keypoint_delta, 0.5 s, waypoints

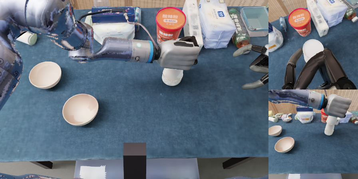R 306 508 347, -97 24 0, 0 -1 100, 95, tips -34 64 141, -33 154 136, -35 79 81, -47 80 67, -56 85 47. L 140 507 430, 16 74 65, 92 12 -37, 52, tips 25 87 126, 42 136 136, 33 87 75, 49 84 63, 61 85 46. Camera 701, -1 87 49, 100 1 0

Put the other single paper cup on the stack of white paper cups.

R499500500501501496501500505t500501500i500499500 L490512498506491506521502499t500500500i500500500
